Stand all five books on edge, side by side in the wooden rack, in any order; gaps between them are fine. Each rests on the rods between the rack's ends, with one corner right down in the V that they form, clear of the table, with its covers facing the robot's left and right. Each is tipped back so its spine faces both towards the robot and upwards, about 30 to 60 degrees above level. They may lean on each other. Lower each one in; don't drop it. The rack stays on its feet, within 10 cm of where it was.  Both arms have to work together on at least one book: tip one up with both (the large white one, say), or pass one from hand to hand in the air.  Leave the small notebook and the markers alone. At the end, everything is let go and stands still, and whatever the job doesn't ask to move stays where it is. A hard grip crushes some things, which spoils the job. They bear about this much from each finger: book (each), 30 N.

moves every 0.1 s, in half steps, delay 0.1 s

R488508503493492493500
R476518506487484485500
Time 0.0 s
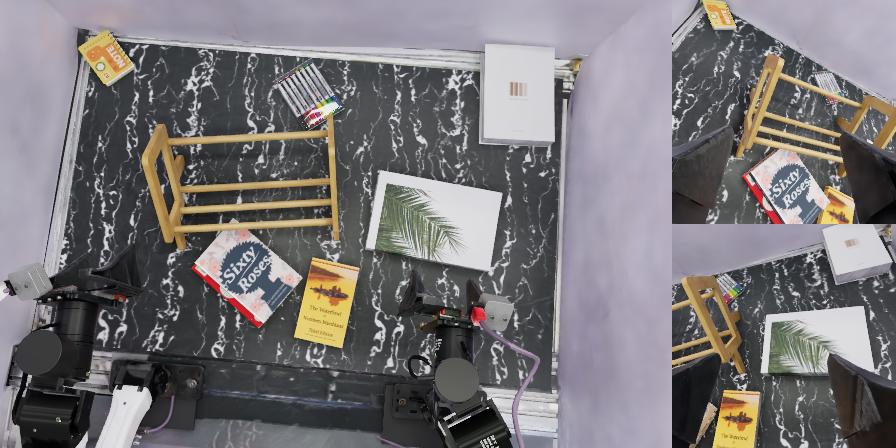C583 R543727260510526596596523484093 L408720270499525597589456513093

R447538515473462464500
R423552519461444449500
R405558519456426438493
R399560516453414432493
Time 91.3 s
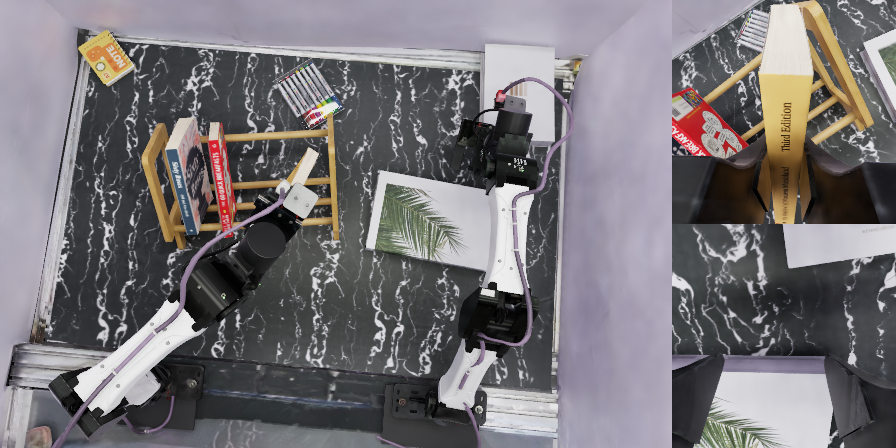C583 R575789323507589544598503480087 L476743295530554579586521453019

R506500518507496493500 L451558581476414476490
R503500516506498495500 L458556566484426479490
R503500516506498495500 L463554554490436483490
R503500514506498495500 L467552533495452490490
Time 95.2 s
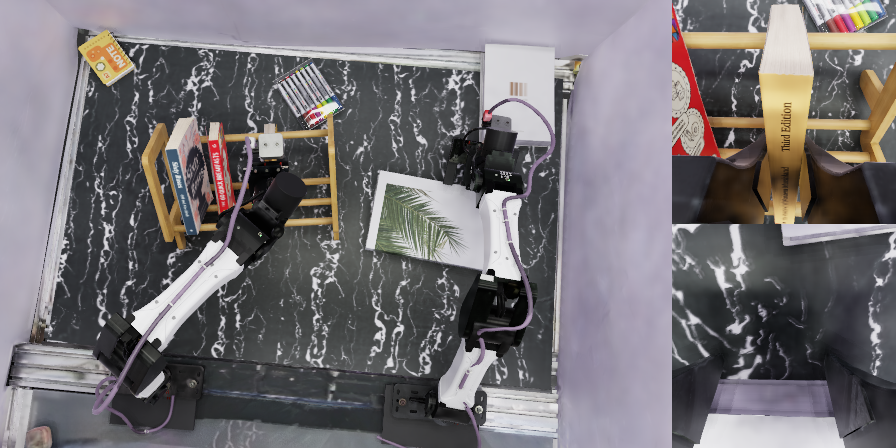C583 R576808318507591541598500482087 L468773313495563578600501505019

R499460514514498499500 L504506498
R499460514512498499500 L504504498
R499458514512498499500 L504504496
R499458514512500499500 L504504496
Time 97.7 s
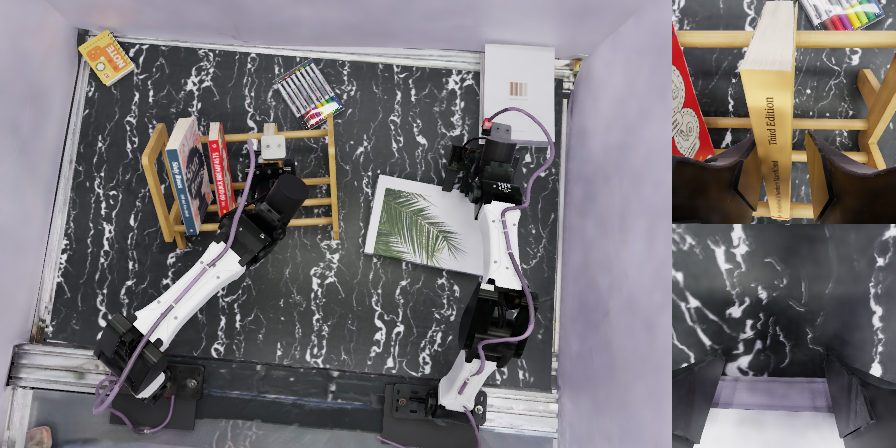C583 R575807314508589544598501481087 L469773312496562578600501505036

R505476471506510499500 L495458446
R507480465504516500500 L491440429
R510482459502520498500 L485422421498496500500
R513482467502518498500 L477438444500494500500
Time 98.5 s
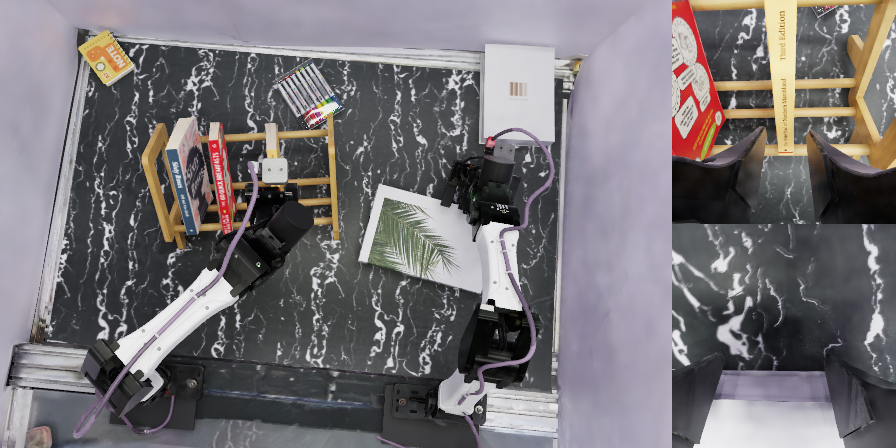C583 R574805304512589544596501473087 L471764298498566575600502502037

R515486444500528500500 L444444501486494505508
R515488444500530500500 L438456502483494508508
R513488445498530498500 L438466500479496508510
R511490445498530498500 L443468497477498508505
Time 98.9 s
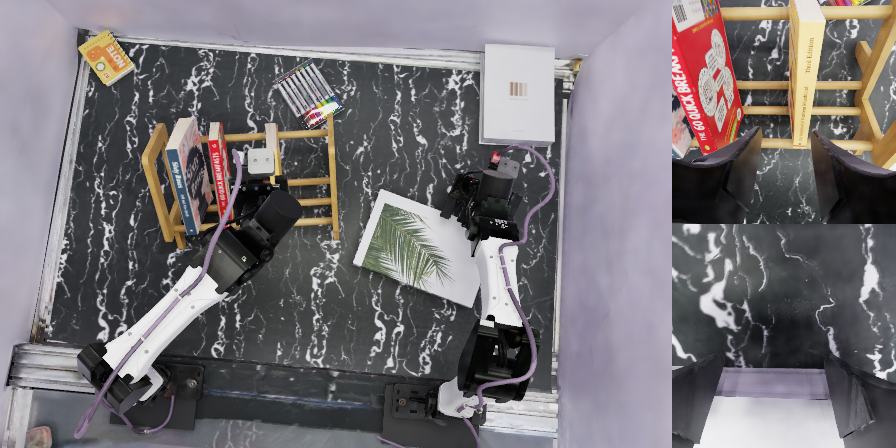C583 R574805296516590542593501464087 L465755299495569573600502505045

R509490445498530498500 L444478499475498510507
R507492441498530500500 L442490499473498513500
R503492442498530500500 L440498500471498513505
R500494440498530500500 L440498500471498511500
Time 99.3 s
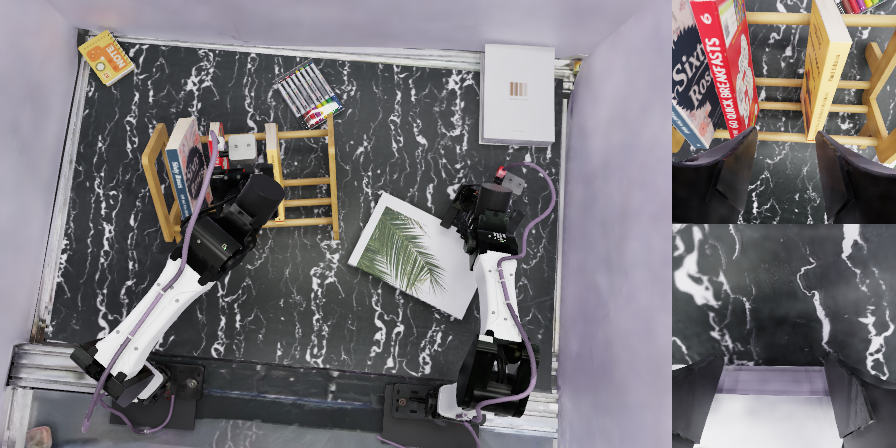C583 R574805289520590539589500454087 L459750300493574567600503508052

R498494440498530500500 L442498501473498511500
R496496438496528500500 L444500501475498510500
R494496438496528500500 L448506501477498508500
R492498438494528501500 L452508499479498508500
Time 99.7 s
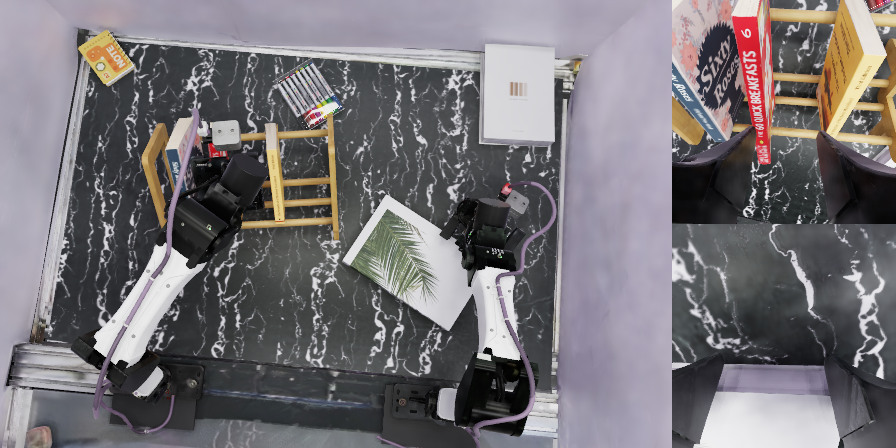C583 R574804282524590537583501444087 L453748302490579560599505511054

R490500435494528501500 L462508498481498508500
R486500435492528501500 L470504497484500505500
R486502435492528501500 L478504496488502505500
R486502437492528501500 L480504496490502505500
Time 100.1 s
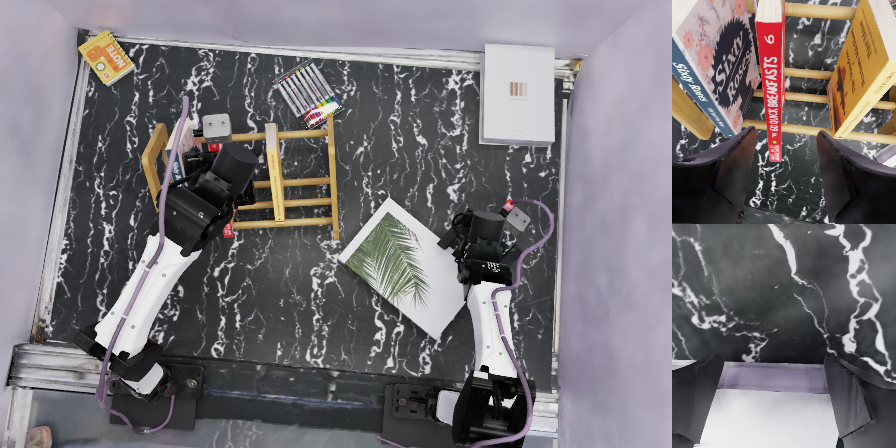C583 R572804275526590535576502436087 L449749303488583555599506512054

R488504441492526499500 L482502498492502505500
R491504443490524499500 L484500500494502505500
R493504448490520499500 L484500502494502505500
R494504452490518499500 L484500502496502504500
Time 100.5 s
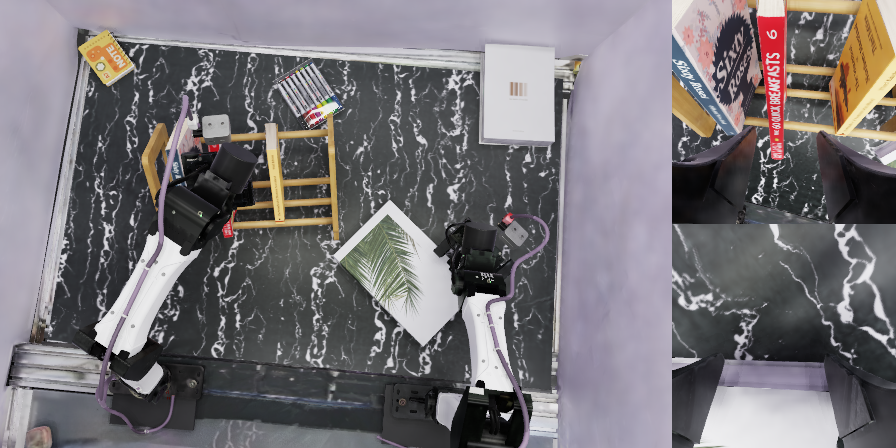C583 R569804269529590532570503429087 L449749302488584553599507512054

R503500464492514499500 L486500501
R508494473492512499500 L490502499
R517488484492510499500 L498502498
R521482492492508497500
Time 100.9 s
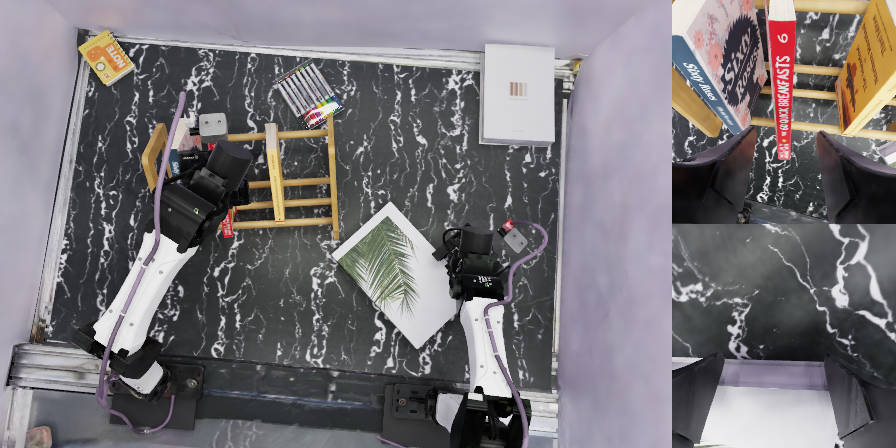C583 R569804267529591530568502426087 L447749302487584552599509511054

R524478500494506497500
R527476506496506496500
R524482504494504497500
R522486500494502499500
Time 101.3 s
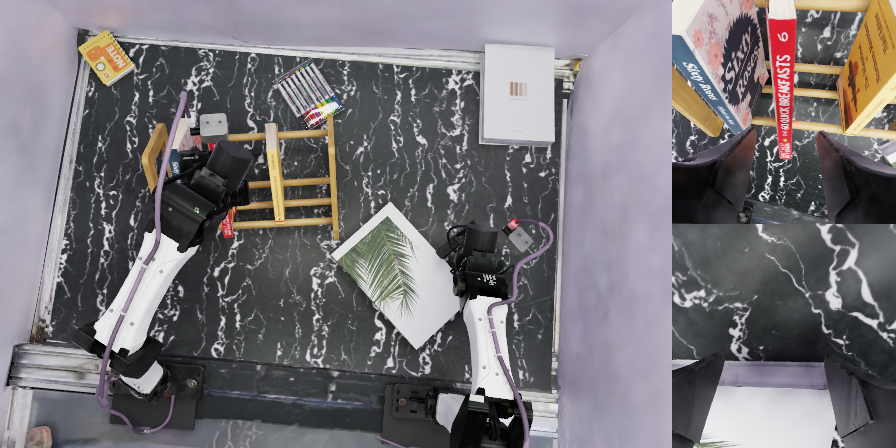C583 R570801268530591530566503425087 L447749302487584552599509511054

R522488500492502499500
R522490500492502499500
R518490500492500499500
R514496499492500499500
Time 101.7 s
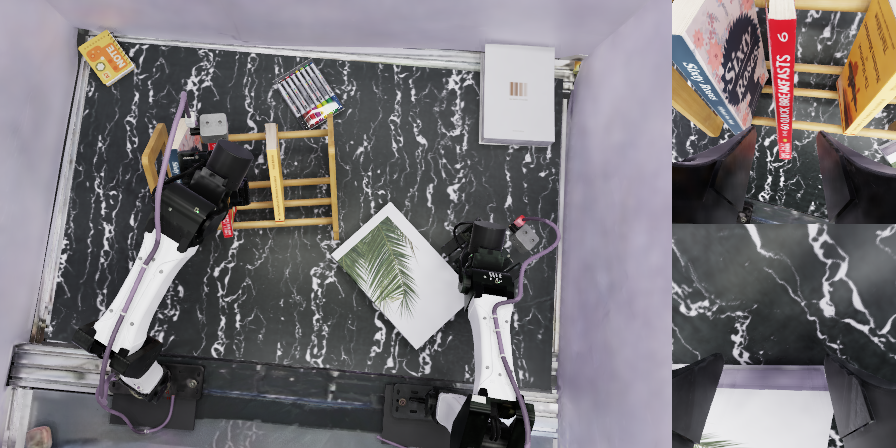C583 R573799269531590530565503424087 L447749302487584552599509511054

R509498493490500499500
R507500493490500499500
R507500493492500501500
R508500495492500499500
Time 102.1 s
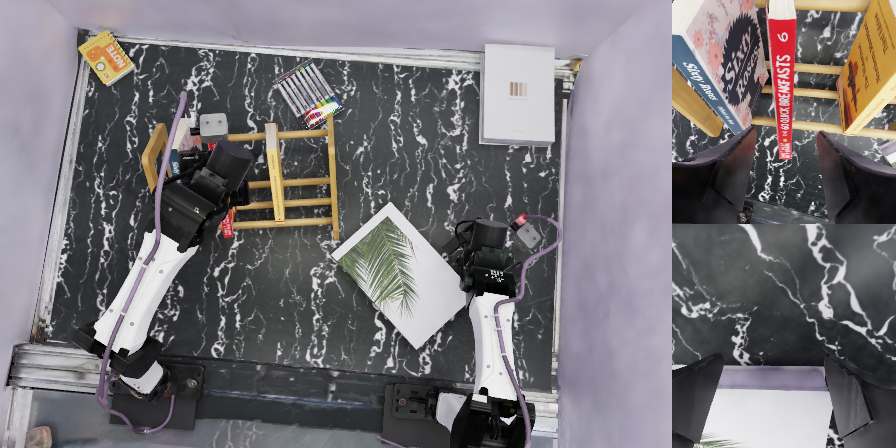C583 R573798269531591529566502425087 L447749302487584552599509511054

R508502495492500499500
R508502495494500501500
R505502493
R503500494
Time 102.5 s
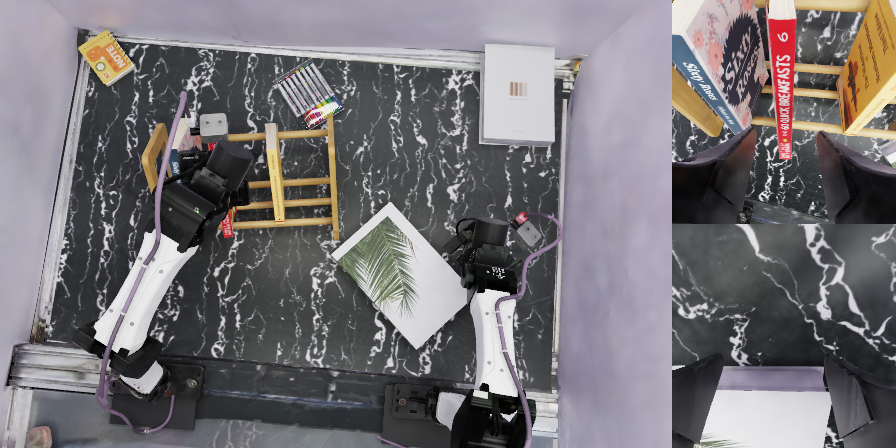C583 R574798269531591527566500425087 L447749302487584552599509511054

hold
hold
hold
R498498504
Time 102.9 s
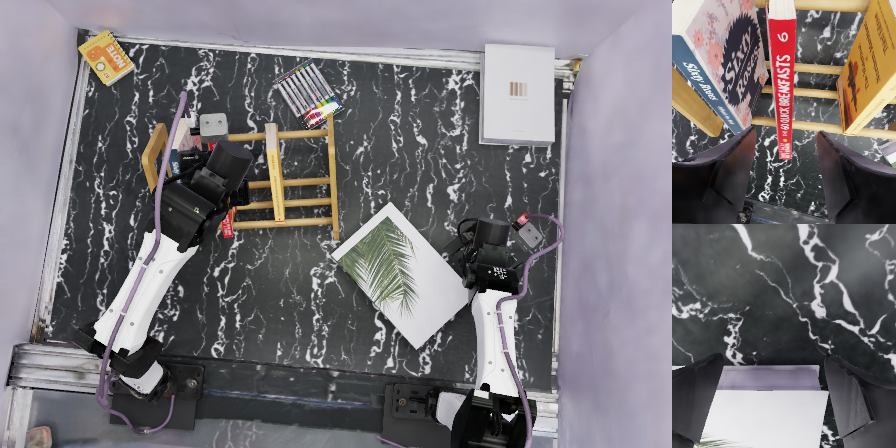C583 R574799268531592526566499425087 L447749302487584552599509511054

R500498504
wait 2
R493498509496500504500 L499506506
R485496515491498509500 L497514510
R471494529478496522500 L494534523
R455500532467494533500 L491554531
R437502532456494542495 L485568538
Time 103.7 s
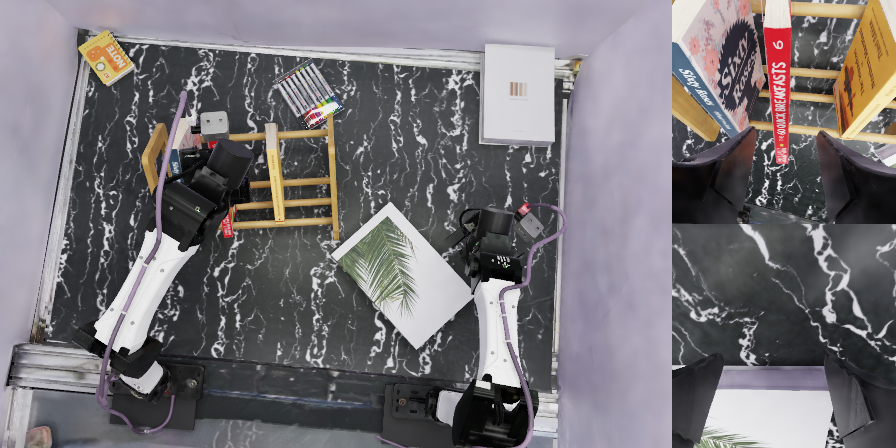C583 R573796274526594523566500425087 L447751304487584553599508511054

R426504525450494549495 L486566542
R421502513447498553494 L490558539
R416498506447500553500 L493556535
R423496491450504549500 L496544526498504500481
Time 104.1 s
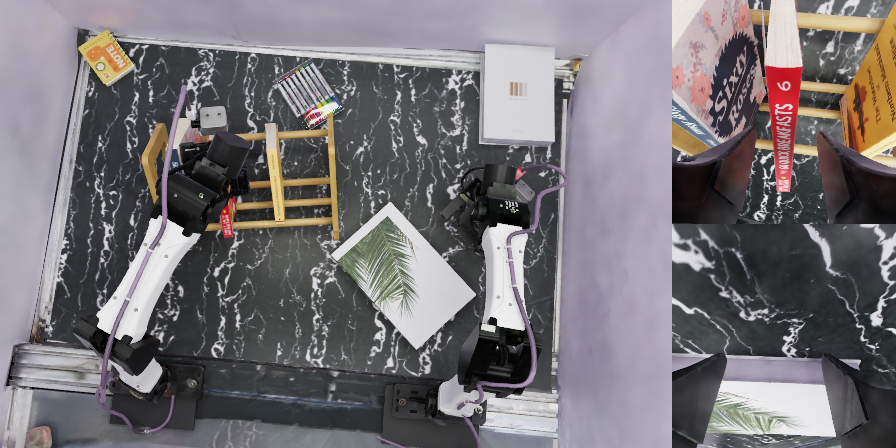C583 R567796285506600507569501428082 L445759309486584552599508512054

R430494482454506543500 L498536518498504502481
R445494471463506532500 L497526508496502502470
R457492468472506523500 L494522503496502502482
R467494467479506514500 L494520501496502502477
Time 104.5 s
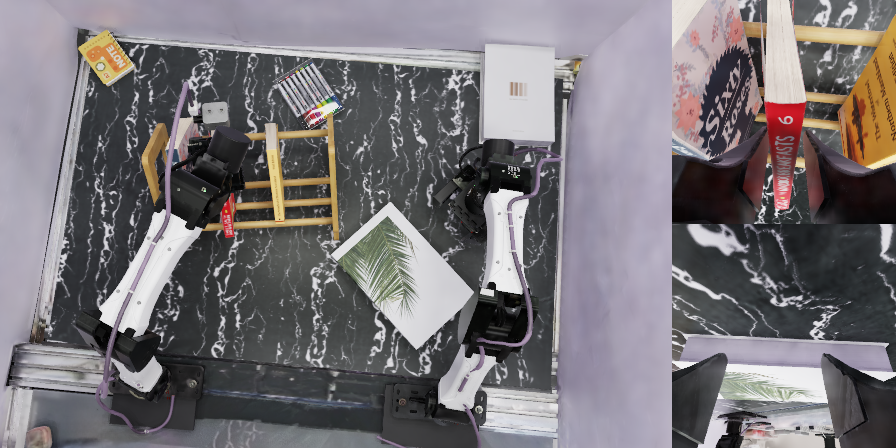C583 R560796289489599493569502427082 L445762312487584553599508512026

R475494472485504509500 L494518499496502502486
R480498480489504507500 L496510500496500500481
R482500484488504505500 L502504500496502496483
R483500486490504505500 L498496500502504496483
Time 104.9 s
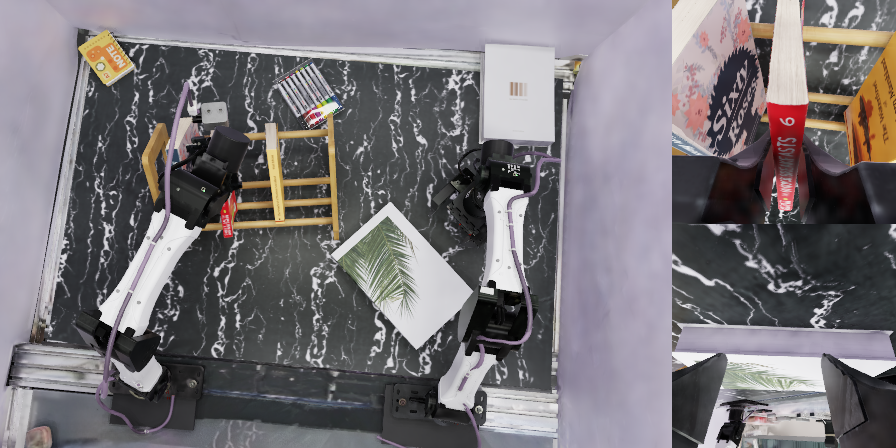C583 R559795287486598489568502427082 L444761312485583553599510512017

R487500487490504503500 L496490500505506493483
R491502491494502503500 L490490501513508493490
R495504494 L484488502523510490490
L480488502527512487490
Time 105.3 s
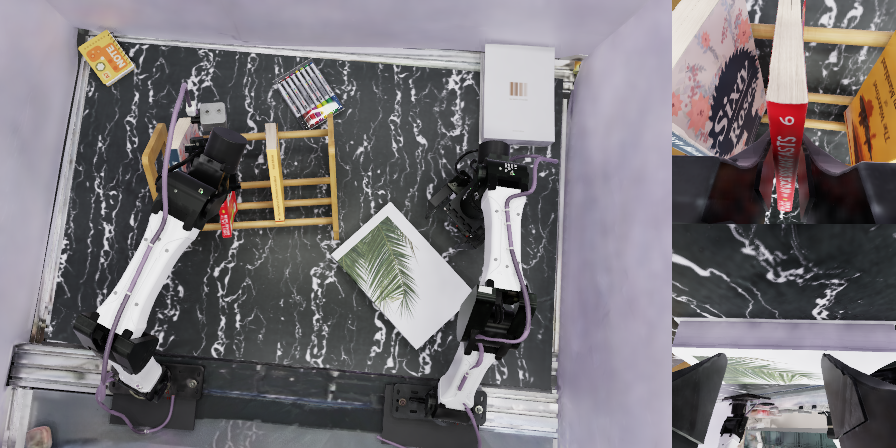C583 R557795285484598486567500426082 L443761312487582555599509511017

L482488504529514487490
L485492507525512492490
L487494511522510496490
L489496513514506499490
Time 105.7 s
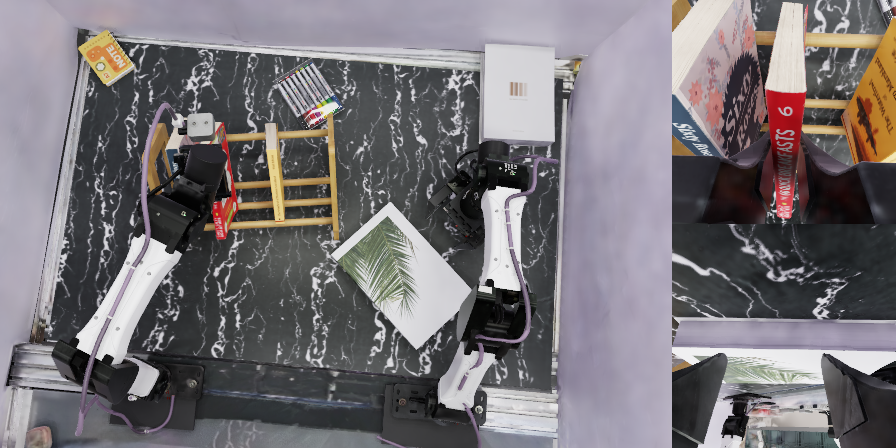C583 R557795285484598486567500426082 L441760310495576564600501506017

L491498513510504501490
L489498513508502501490
L489498511508500501490
L489498511508500501490
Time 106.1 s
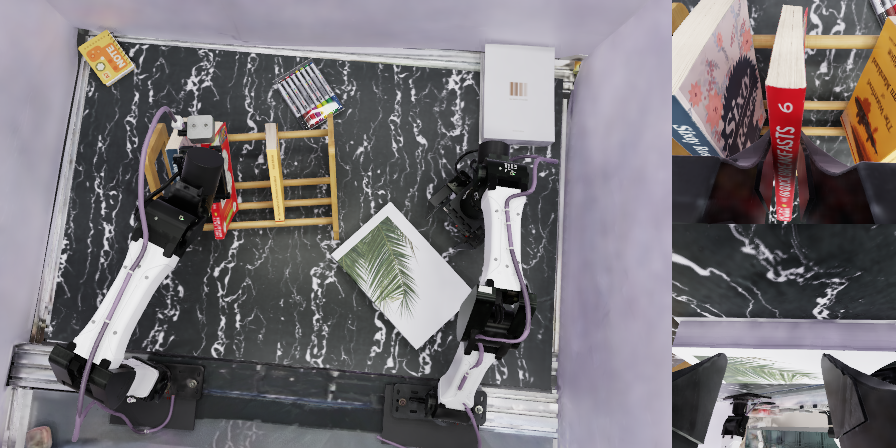C583 R557795285484598486567500426082 L441760311497575566600500504017

L489498509508500501490
L491496507
L492496505
L492496503
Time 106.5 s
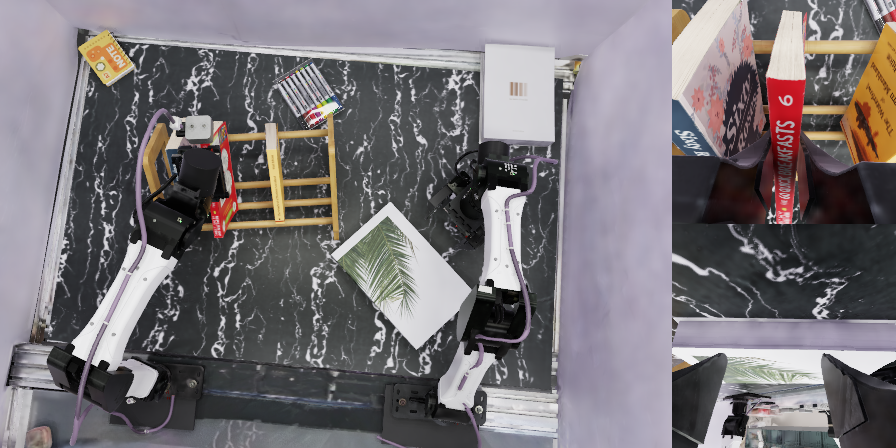C583 R557795285484598485567500426082 L441760312498573568600499504017

L494496503
L494496501
L494496499
L498496498
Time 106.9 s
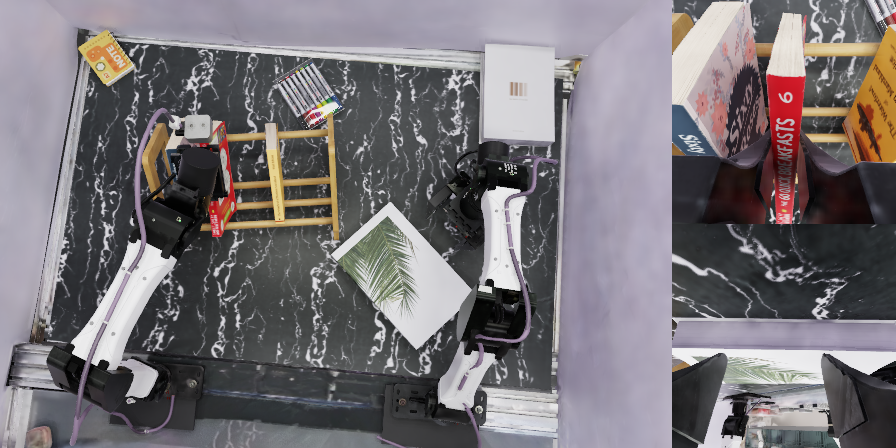C583 R557795285484598485567500426082 L440761312497573569600500503017

L502496498
L504496498
L504496498
L504496498
L504496498
L504496498
L502496498
L502496498
L502496498
L502492498
L500488498
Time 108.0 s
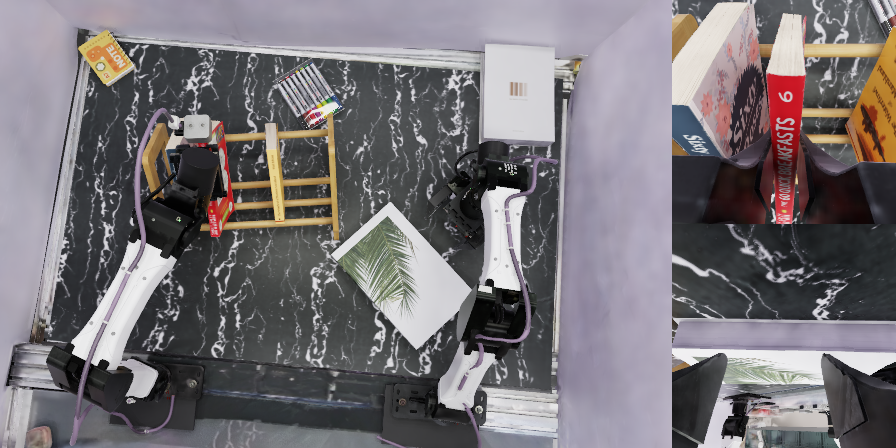C583 R557795285484598486567500426082 L439761312496573569600501504017

L500480500502498498490
L500474500506500497490
L502472502514500499490
L506472503520502496490
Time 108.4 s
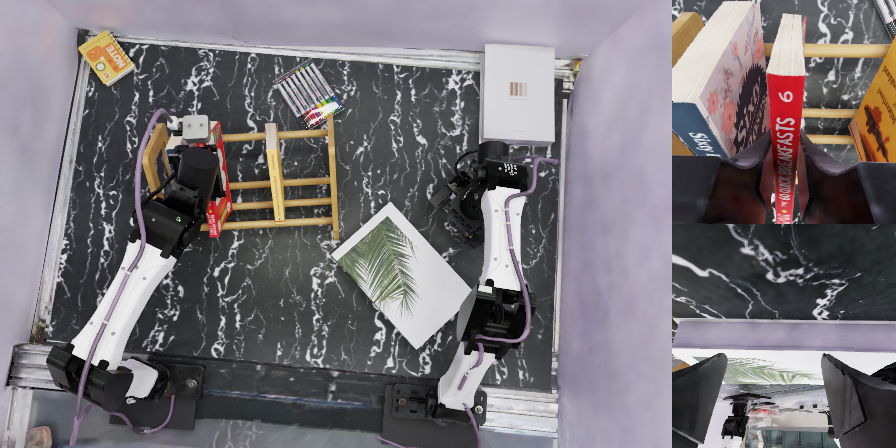C583 R557795285484598486567500426082 L438761312494572569600503506017

L507472505528502495490
L511478507530504495490
L515480513528506497490
L514482519526506498490
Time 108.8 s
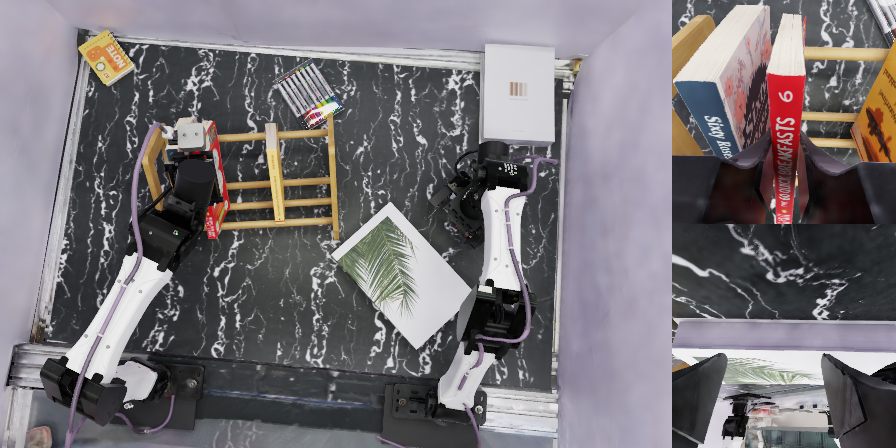C583 R557795285484598486567500426082 L437759310493567574600502507017

L514484525522504498490
L512486525518504496490
L513486527516502497490
L512486525514502497490
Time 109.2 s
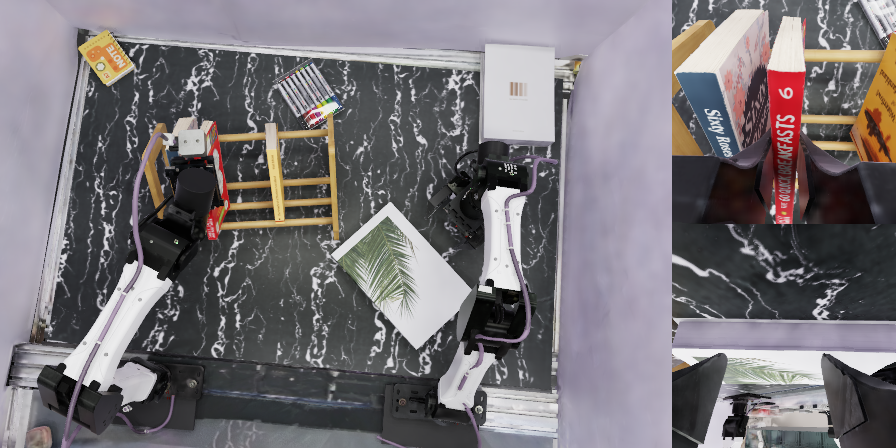C583 R557795285484598486567500426082 L438758310494563578600503506017

L512490519510504497490
L511496513506504497490
L509502505
L508506501
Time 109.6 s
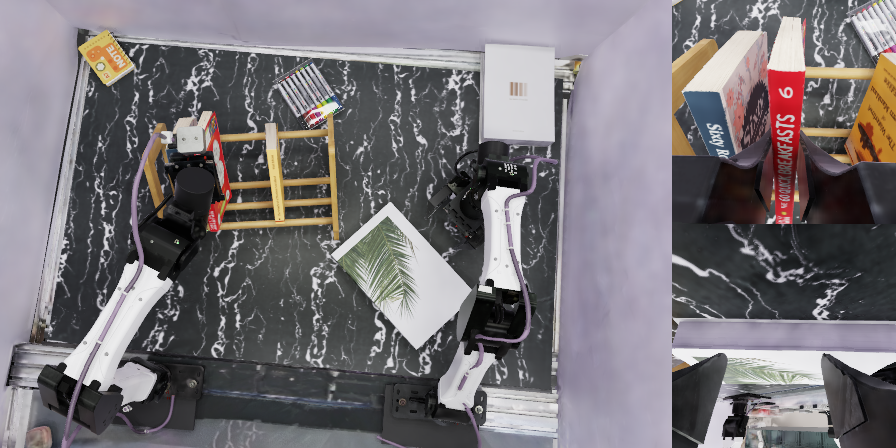C583 R557795285484598486567500426082 L438756313494558581600501507017

L506508499
L506508497
L506508497
L506508497
L504506498
